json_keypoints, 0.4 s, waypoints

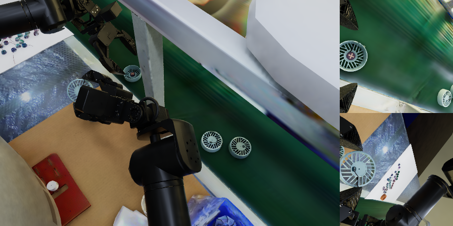R 257 215 183, -22 91 -35, 78 38 50, 65. L 472 301 45, 28 -55 -78, -89 -46 0, 92. Camera 175 -224 708, 35 38 -86, 74 -67 0
{"right": {"points": [283.1, 105.6, 225.3, 224.0, 199.0, 162.2, 289.9, 231.0, 204.7]}, "left": {"points": [438.7, 367.7, 139.5, 422.5, 275.7, 45.5, 522.3, 327.1, 45.1]}}

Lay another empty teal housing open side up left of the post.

{"right": {"points": [308.5, 77.4, 299.1, 288.2, 196.8, 284.9, 320.3, 197.7, 315.4]}, "left": {"points": [438.8, 367.9, 139.4, 422.5, 275.9, 45.5, 522.4, 327.2, 45.0]}}
